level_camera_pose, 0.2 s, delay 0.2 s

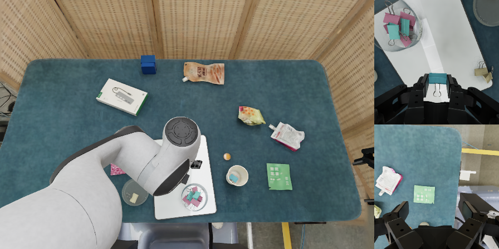R 463 567 66, 0 100 0, 5 0 -100, 85. L -1 756 153, 0 100 1, -93 0 37, 29. Camera 869, 2 93 36, 100 -2 0
R616642267500600500505500400085 L500689288500600501407500537029

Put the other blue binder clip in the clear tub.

L508687258500600500438500579000
